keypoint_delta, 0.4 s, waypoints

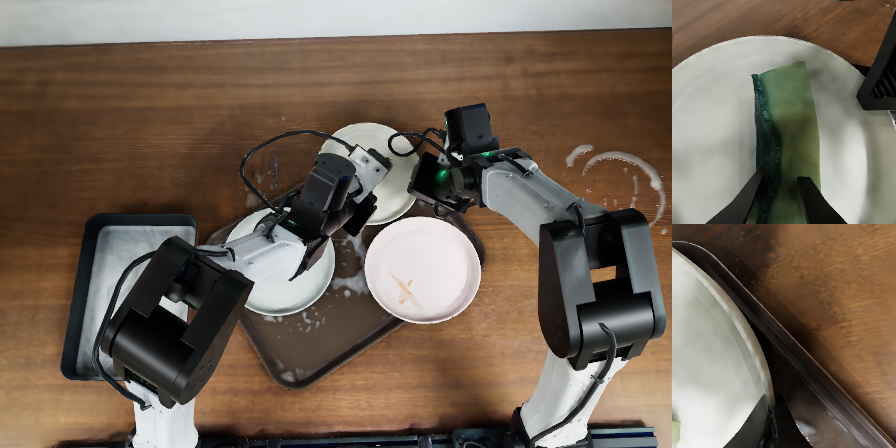R 143 871 395, -34 89 30, 88 41 -24, 3. L 46 844 387, 45 63 63, 77 8 -63, 17. Camera 894, 0 93 35, 100 0 0

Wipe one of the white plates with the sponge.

R502500500505503499497499501 L499504506476501517502503494
